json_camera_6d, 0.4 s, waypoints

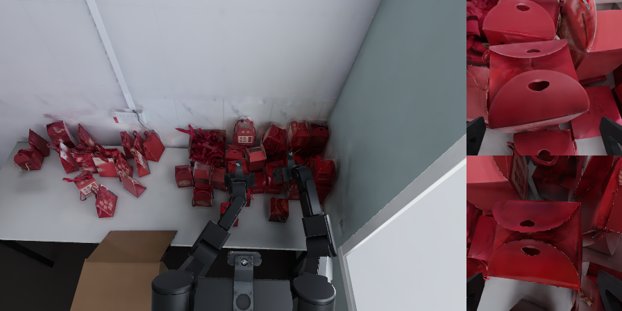R 250 84 1393, -32 2 95, 94 -15 32, 99. L 33 100 1386, 4 -27 96, 100 -4 -5, 99. Camera 1385, 2 -57 -82
{"right": {"position": [0.250, 0.084, 1.393], "rotation": [-0.151, -0.988, -0.031, 0.936, -0.153, 0.317], "gripper": 0.099}, "left": {"position": [0.033, 0.100, 1.386], "rotation": [-0.051, -0.961, -0.271, 0.998, -0.038, -0.052], "gripper": 0.099}}

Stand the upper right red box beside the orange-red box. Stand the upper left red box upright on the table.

{"right": {"position": [0.228, 0.087, 1.407], "rotation": [-0.178, -0.983, -0.038, 0.927, -0.180, 0.330], "gripper": 0.100}, "left": {"position": [0.044, 0.096, 1.399], "rotation": [-0.052, -0.966, -0.252, 0.997, -0.035, -0.072], "gripper": 0.100}}
